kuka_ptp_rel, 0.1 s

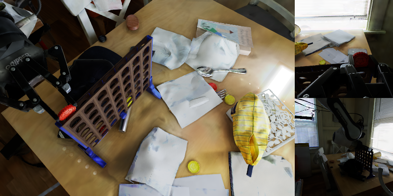R joints 32 8 -22 -132 -155 150 -14, 650 84 261, 94 -7 -35, -7 -100 0, 30. Camera 838 71 548, -28 36 -89, 78 62 1

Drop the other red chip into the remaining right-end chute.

PTP_REL {A1 -0.03, A2 0.00, A3 0.00, A4 0.08, A5 0.00, A6 0.22, A7 0.00}
GRIP(43.9)
